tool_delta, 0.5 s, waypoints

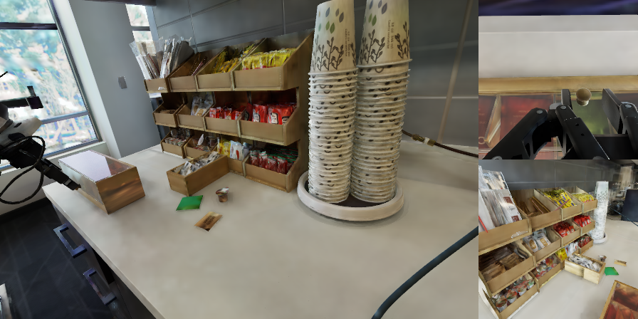R -540 269 616, 29 89 34, -76 0 65, 39. Camera 329, -5 38 92, 99 12 0

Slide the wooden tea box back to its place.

R500501511500500500501
